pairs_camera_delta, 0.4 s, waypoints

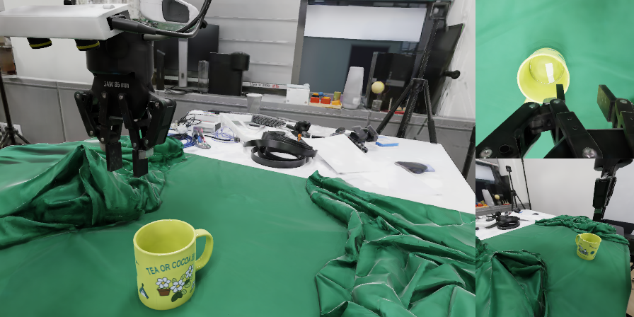R -144 9 386, -5 96 28, -92 -15 35, 39. Camera 347, 6 -94 -34

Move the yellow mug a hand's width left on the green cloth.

position x=+9 y=+40 z=+29 rotation rx=+3.6 ry=-0.2 rz=-0.1 grip=-1
